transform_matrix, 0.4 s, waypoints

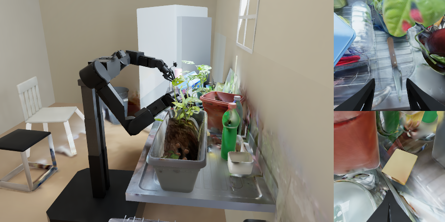R 531 -118 76, 70 -39 -59, -54 -83 -9, 0. L 389 401 172, 66 -5 -75, -7 -100 1, 48. Camera 545 -1481 608, -10 93 -34, 99 11 0
right matrix: 0.459 -0.545 0.702 0.531 -0.389 -0.834 -0.393 -0.118 0.799 -0.092 -0.595 0.076; gripper: 0.000
left matrix: 0.748 -0.073 0.660 0.389 -0.050 -0.997 -0.054 0.401 0.662 0.007 -0.750 0.172; gripper: 0.048

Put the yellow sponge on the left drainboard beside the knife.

right matrix: 0.608 -0.533 0.588 0.542 -0.401 -0.846 -0.352 -0.141 0.685 -0.022 -0.728 0.020
left matrix: 0.749 -0.073 0.659 0.389 -0.049 -0.997 -0.055 0.402 0.661 0.009 -0.750 0.171
